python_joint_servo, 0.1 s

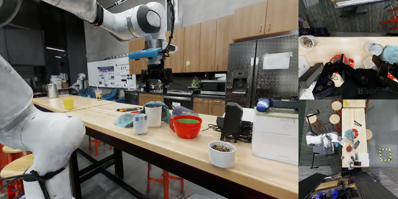R joints 17 -36 -34 -126 -18 96 0, 363 -185 215, 1 2 -100, 17 98 2, 88. Camera -186 -469 288, 85 50 -16, 50 -87 -4
arm.servo_j([0.295, -0.627, -0.586, -2.201, -0.311, 1.678, -0.001])
arm.gripper.move(0.088)

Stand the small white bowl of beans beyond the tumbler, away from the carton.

arm.servo_j([0.247, -0.600, -0.721, -2.192, -0.381, 1.725, -0.173])
